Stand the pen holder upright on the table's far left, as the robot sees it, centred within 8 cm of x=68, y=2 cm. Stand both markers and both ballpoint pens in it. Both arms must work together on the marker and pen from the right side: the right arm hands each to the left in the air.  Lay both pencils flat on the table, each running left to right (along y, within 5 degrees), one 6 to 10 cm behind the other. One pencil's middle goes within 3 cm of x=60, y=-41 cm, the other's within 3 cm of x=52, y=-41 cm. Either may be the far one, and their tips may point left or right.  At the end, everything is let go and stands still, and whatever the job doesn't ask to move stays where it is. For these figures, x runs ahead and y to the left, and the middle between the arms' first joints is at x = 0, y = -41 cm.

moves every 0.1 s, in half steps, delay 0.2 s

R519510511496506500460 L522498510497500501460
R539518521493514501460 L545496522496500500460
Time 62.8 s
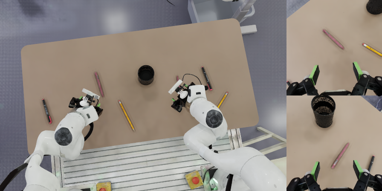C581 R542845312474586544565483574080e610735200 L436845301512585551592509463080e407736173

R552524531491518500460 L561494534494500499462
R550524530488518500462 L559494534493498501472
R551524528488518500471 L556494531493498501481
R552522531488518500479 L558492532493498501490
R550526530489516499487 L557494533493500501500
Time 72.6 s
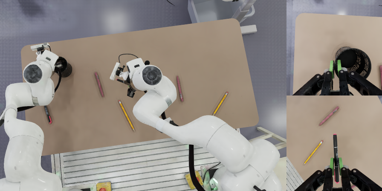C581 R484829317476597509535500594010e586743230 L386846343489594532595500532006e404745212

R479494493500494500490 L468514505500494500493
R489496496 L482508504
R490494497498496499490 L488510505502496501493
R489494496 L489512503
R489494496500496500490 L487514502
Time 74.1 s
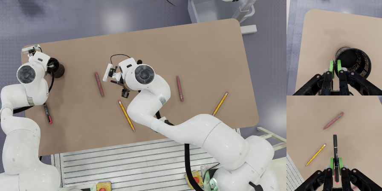C581 R478827316475597508529499596010e583745232 L375855343487594531592500539006e402748217

L499502502500500500515
L499502502500500500507
hold
hold
hold
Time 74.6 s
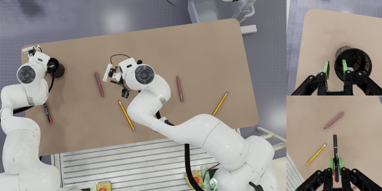C581 R478827316475597508529500596010e583745232 L375855343487594531592500539031e402748216

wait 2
L510466490
L519434478498498499500
L539428467492492493500
L550452468488488489500
L558478482485488485500
L561480485486486483500
L559478484486484483500
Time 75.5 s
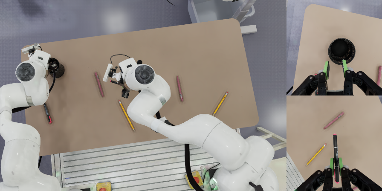C581 R478827316475597508529500596010e583745232 L384843338491596525589497545031e404744209

L563484485484484484500
L563484485484484484500
L562484486485484482500
L561486485485482482500
L563486485482482483500
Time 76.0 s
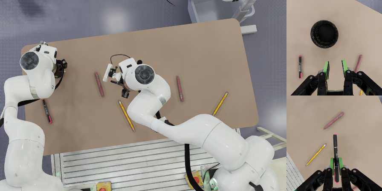C581 R478827316475597508529500596010e583745232 L402838334505599510579490560031e406745211

L564484487482484483500
L564482487485484482500
L560482487485484482500
L563484485485484482500
L564486487483482481500
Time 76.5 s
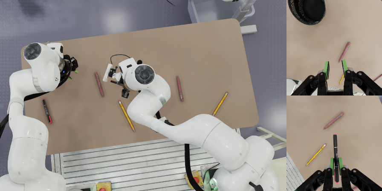C581 R478827316475597508529500596010e583745232 L417834330519598498568488573031e407746213

L562486486483482481500
L561482485484484484500
L562482486484484484500
L561484485486484483500
L555486487486484483500
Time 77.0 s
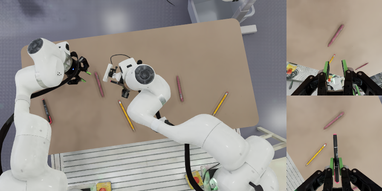C581 R478827316475597508529500596010e583745232 L435830327536593488553490584031e408747216

L550486488487486486500
L548488488488488489500
L541490493490490490500
L537490491490492490500
L532490492491492491500
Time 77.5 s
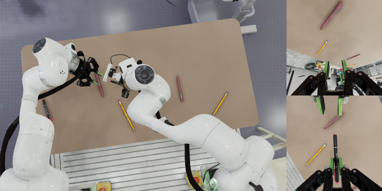C581 R478827316475597508529500596010e583745232 L450826324551585483539495592031e409748217

L529492493493492492500
L516496495496496495500
L513498493496496498500
L516494495496496495500
L515496494
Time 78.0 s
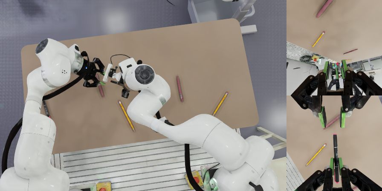C581 R478827316475597508529500596010e583745232 L456825322557580482534497594031e410748217

L510498494496496498500
L510498494496496498500
L515496494497496496500
L512496495
L512496495496496498500
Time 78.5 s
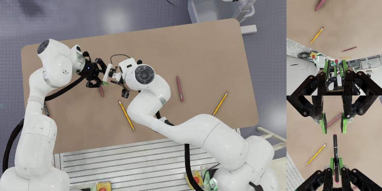C581 R478827316475597508529500596010e583745232 L460824322560578481531499595031e410748217

L509496496
L505500496
L499500497
hold
hold
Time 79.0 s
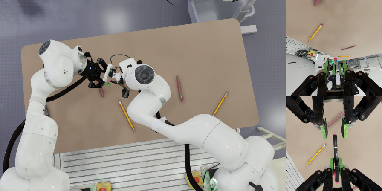C581 R478827316475597508529500596010e583745232 L462823321561577481529500596031e410748217

hold
L505508496
L512516495
L511514497
L510510499
L505510498
L508512498
L510512499501500498468
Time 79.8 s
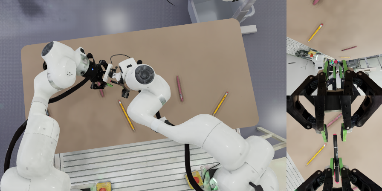C581 R478827316475597508529500596010e583745232 L464826320561577481529501596031e411748217

L510510499501500498468
L507510499500500500471
L504506500500500500481
L503502499500500500489
L503502499500500500490
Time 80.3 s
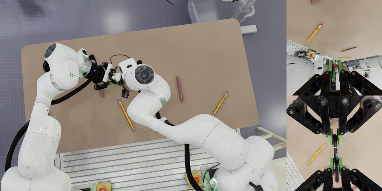C581 R478827316476597508529500596010e583745232 L466828320561577481529500596010e411748217

L501502498500500500490
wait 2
R497500501500500500522
R497498501499500502522
R524494493499500502521 L501500498
R553494483498500499514 L499496502
R571498479498506499506 L474488511503502506490
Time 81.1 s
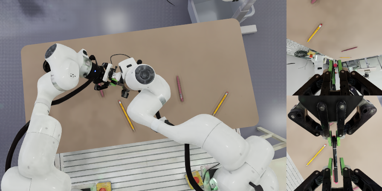C581 R478827316475596508529500596021e584744231 L466829319561577481529501596010e411748217

R567506482500512500500 L449484518506502515490
R562526491500518500500 L434478521508504518490
R562532495500522500500 L438480518507504520490
R559536496500524500500 L438484518509504521490
R558538498500526500500 L436484522510504524490
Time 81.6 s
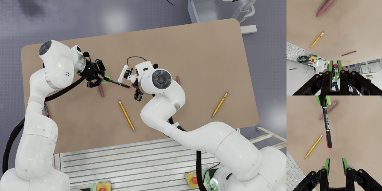C581 R495828314476597510539500592031e592739223 L456826323553583484531498595010e410747216

R556542499500528500500 L437482520512504525490
R556542501501530498500 L437482520511504526490
R556540501501528498500 L437484520511504526490
R556540501501528498500 L436486522511504526490
R556540501500530500500 L436488522511504526490
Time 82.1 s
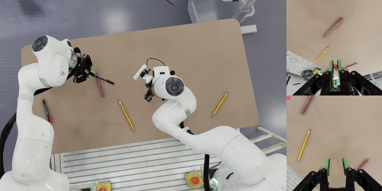C581 R509838314479597516562500578031e596737219 L439821328533594492535496594010e410747214

R556542501501530498500 L436488522511504526490
R555540500501528498500 L436488522512504527490
R555540500501528498500 L436490522512504527490
R554538502500528500500 L435494519512504527490
R554538502500526500500 L434496521512504527490
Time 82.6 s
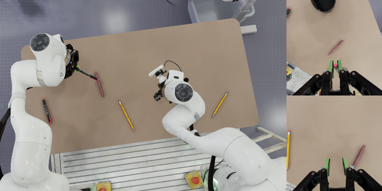C581 R524849315485597521581500558031e599737217 L422818334509600501540495592010e410746213

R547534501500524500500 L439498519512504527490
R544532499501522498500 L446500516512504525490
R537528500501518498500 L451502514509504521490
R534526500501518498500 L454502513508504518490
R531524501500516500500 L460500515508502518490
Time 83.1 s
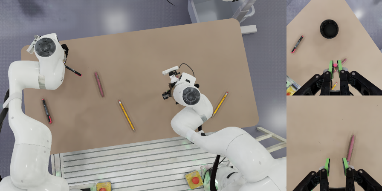C581 R536857316490597524592500538031e600737217 L406817339486598512545496589009e410745211

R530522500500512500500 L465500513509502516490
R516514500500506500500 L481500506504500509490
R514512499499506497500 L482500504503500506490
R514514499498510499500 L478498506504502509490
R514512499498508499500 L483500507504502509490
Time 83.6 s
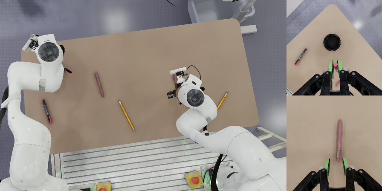C581 R543862317492596525596501528031e601737218 L397817342474595518547496588009e410744210

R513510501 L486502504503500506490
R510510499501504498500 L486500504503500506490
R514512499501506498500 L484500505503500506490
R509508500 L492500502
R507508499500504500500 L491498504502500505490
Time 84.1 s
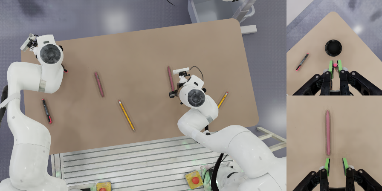C581 R546864317494597525598500522031e601737219 L393818343468593521548497587009e409744210

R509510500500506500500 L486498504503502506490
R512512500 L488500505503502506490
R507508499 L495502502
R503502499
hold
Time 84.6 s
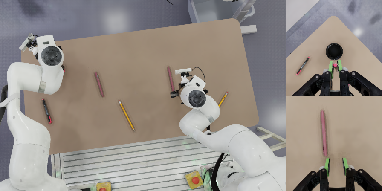C581 R548865317495596526598500519031e601737220 L390818344465591523550497587009e409744210

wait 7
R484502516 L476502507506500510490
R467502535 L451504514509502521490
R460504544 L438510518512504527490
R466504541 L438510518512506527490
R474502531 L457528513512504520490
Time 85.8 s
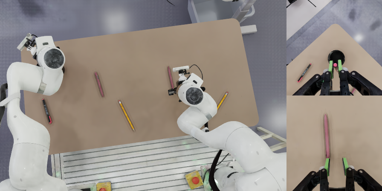C581 R544866321495596526598500519031e599738223 L383818346456585527551499586009e409744210

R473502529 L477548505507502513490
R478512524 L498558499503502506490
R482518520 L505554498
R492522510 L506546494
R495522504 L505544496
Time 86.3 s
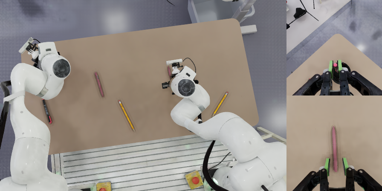C581 R537868329495597526598500519031e595741231 L376828348445577534553500585009e409745212

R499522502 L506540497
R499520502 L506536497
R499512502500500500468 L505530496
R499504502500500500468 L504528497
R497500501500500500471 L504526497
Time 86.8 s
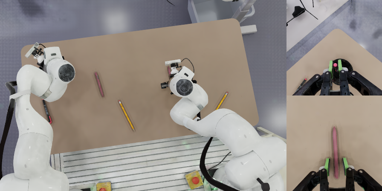C581 R537873329495597525598500519030e593743235 L378838347445576534553500585009e410746214

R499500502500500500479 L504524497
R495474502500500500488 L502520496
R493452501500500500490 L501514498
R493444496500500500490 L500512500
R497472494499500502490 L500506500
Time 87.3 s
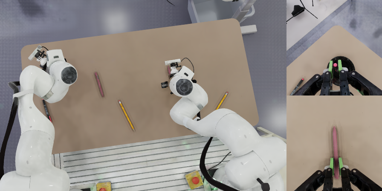C581 R536869330495596526598500519009e593743234 L378844346445576534553500585009e410747216

R490488497 L501504498500500500515
R486486497 L501502498500500500515
R481478497 L501502498500500500515
R488480493 L500502500500500500507
R490486497
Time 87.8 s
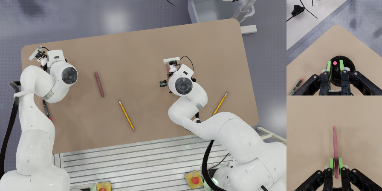C581 R534863329495596526598500519009e594741230 L378845346445576534553500585021e410748216

R492488498
R490488497
R491486495
R493488496
R496494498
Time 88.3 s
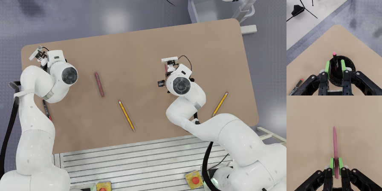C581 R531860329495596526598500519009e594740229 L378845346445576534553500585025e410748216

hold
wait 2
R482490495498492499490 L518484487
R468480492498482499490 L536468476
R452468487500474500490 L554460468495498493500
R449466486500468500490 L556468469493496487500
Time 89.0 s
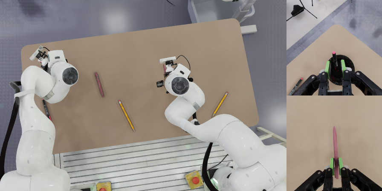C581 R528857328494597525597500524009e594740228 L381844346445576535553500585025e410747215

R446464482500466500490 L555480475490498481505
R445464484497466501490 L558482477489498478505
R448464487499466502490 L564482476486496472500
R446466486500466500490 L564484478484494471500
R444466485500466500490 L565488481482496470500
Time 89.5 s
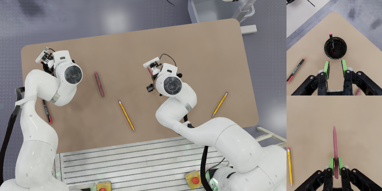C581 R514848324487597522586500552009e593740226 L396837339457586528551497586030e411743208

R444466485498466499490 L565488481485496469500
R447466489497466501490 L567488482484496466500
R448468487497468501490 L565488481484496466500
R452472487500472500490 L567486482484496466500
R457474490500474500490 L567486482484496466500
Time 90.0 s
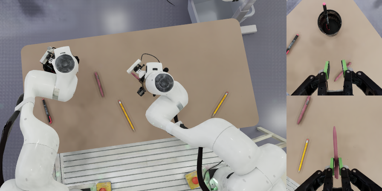C581 R498838319480597516562500578009e591741227 L415833333485598512544495589030e412743208

R463478493500476500490 L569486483484496466500
R464478494499478502490 L566486484484496466500
R469482494500482500490 L569486483484496466500
R473482492498484499490 L569486483484496466500
R475486495498484499490 L564484483485496469500
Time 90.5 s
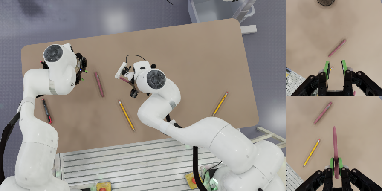C581 R489832317477597512546500589009e589742229 L431830329512599500539495592030e412744210

R479486497500486500490 L561484484485496469500
R481488497500488500490 L558486486489498471500
R482488495500490500490 L552488488489498474500
R483490498500492500490 L545488488491498479500
R485492499500492500490 L542486489491498479500
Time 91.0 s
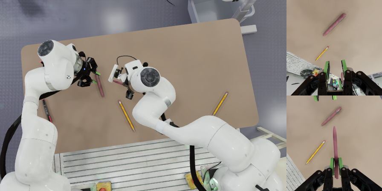C581 R483828315476597509534500594009e587743231 L446827324538592489533497594030e411746213

R493496501 L537488491492498482500
L534492491493498484500
L521494495498500492500
L521492495498500492500
L520490493497500489500
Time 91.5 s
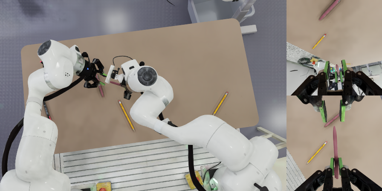C581 R480827314476597508530500596009e586744232 L456825322552584484531499595030e411747215

L517492493496500491500
L514496496498500492500
L516494495498500492500
L519494494498500492500
L516494495498500492500
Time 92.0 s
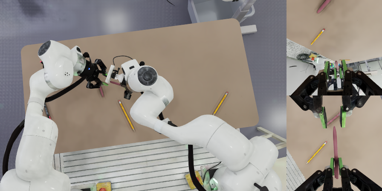C581 R481827315476597508530500596009e586744232 L459824321557580482529500596030e411747215

L516494495498500492500
L512494495
L508496498
L504496497
L503496499
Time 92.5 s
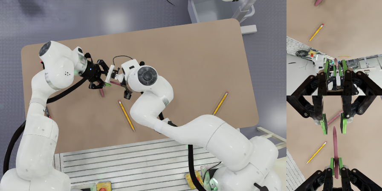C581 R481827315476597508529500596009e586744232 L462824320561577481529500596030e411747216

L504496497
L504496497
L501496498
hold
hold
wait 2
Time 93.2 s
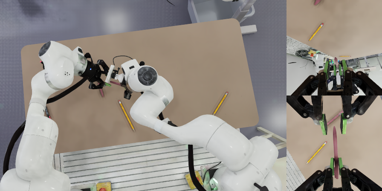C581 R481827315476597508529500596009e586744232 L463823320561577481529500596030e411747216

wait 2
L508510498
L514516496
L513514498
L509510500
L507508499
L510512499
L512512500500500500470
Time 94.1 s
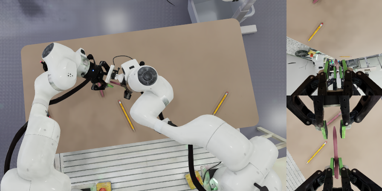C581 R481827315476597508529500596009e586744232 L465826319561577481529500596030e411747216

L509512500500500500470
L506510501500500500473
L504506502500500500482
L503502499500500500490
L503502499500500500490
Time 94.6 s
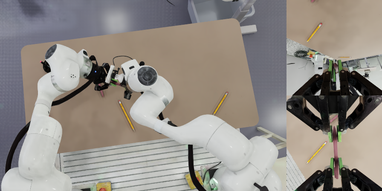C581 R481827314476597507529500596009e586744232 L467828319561577481529500596010e412747216

L503502499500500500490
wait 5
R497498501500500500522
R497498501500500500522
R523492492500500500522
R554496480498498499514 L495496504
R574498477500494500507 L467488514505500507490
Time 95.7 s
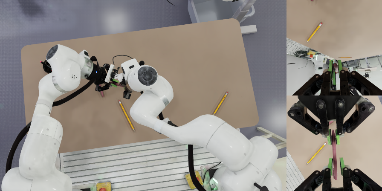C581 R481826315475597508530500595021e587743231 L468829318561577481529500596010e412747216

R571502479501490498500 L446486519507504516490
R567518482499486497500 L433484523507504520490
R567522486499484497500 L436488522507504520490
R569526487499482497500 L434492525510504524490
R567528486500480496500 L435492526511504526490
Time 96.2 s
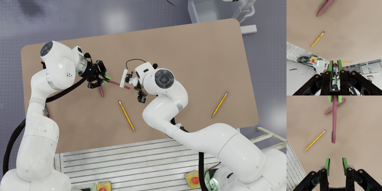C581 R497826311476597507522499598032e594739222 L457826322553584484531498595010e411747215

R564530487500478496500 L435492526512504527490
R565528490502478496500 L435496526512504527490
R566528488502478496500 L433498527512504527490
R566528488500480496500 L433496527511504529490
R566528488500480496500 L434494528513504530490
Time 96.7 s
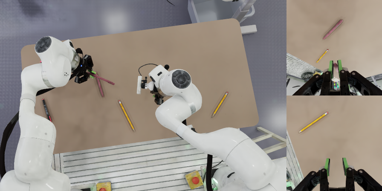C581 R515833309479598504503497600032e599736215 L439825329531595492536496593010e411747215

R563528489500478496500 L437494527513504530490
R565530485500476496500 L435496526513504530490
R564530487500478496500 L434496525513504530490
R566530488500478496500 L439496524512504527490
R565528490502478496500 L443496521512504525490
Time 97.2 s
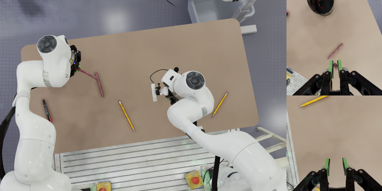C581 R531839307483599501483496598032e603735211 L422823336504600503541496591010e411747214

R565528490502478496500 L450496520511504522490
R568528489500476496500 L454496518512502520490
R566530488501476494500 L460496515508502518490
R566528488501478494500 L463498514507502517490
R566528488501478494500 L467498514507502516490
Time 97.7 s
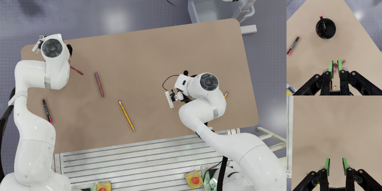C581 R548846306487599499462495592032e606735207 L408822341484598513545496589010e411746213

R568528489500478496500 L471498516508502514490
R567528491500478496500 L474498511506502510490
R564530487502478496500 L476496510506502510490
R564528487502478496500 L479496509504502509490
R566528488500478496500 L483498507504500509490
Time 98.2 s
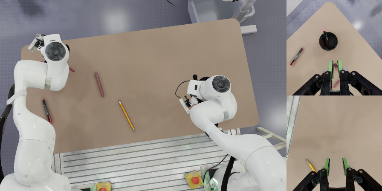C581 R565853304492600499444496583032e609735205 L400822344473594519548496588010e411746213

R563526489501480494500 L488498505503500506490
R558526491500480496500 L495500504
R552524488502482496500
R550522491502484496500
R544520490500486496500
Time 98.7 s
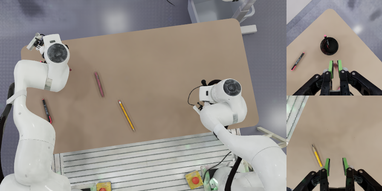C581 R581859302496600499429498571032e611735203 L398822346469593521548497587010e411746213

R538518489499488497500
R533516493499488497500
R532516492499488497500
R517510493498494499500
R516510495500496500500
